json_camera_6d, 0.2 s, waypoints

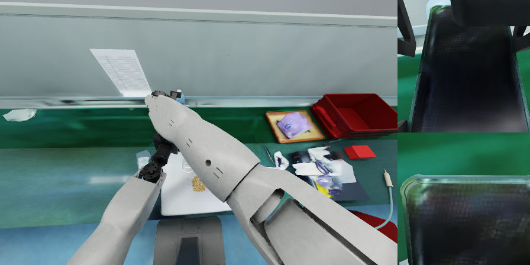R -112 -71 578, 5 8 100, 98 20 -7, 90. L -125 5 559, 19 -68 71, 98 20 -6, 81. Base. Camera 609, 4 -48 -88
{"right": {"position": [-0.112, -0.071, 0.578], "rotation": [0.209, -0.975, 0.070, 0.977, 0.204, -0.070], "gripper": 0.090}, "left": {"position": [-0.125, 0.005, 0.559], "rotation": [0.100, -0.704, -0.703, 0.978, 0.201, -0.063], "gripper": 0.081}, "base": [0.000, 0.000, 0.000]}

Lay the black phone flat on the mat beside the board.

{"right": {"position": [-0.111, -0.075, 0.576], "rotation": [0.208, -0.976, 0.070, 0.977, 0.203, -0.073], "gripper": 0.090}, "left": {"position": [-0.125, 0.005, 0.559], "rotation": [0.099, -0.704, -0.703, 0.978, 0.201, -0.063], "gripper": 0.065}, "base": [0.000, 0.000, 0.000]}
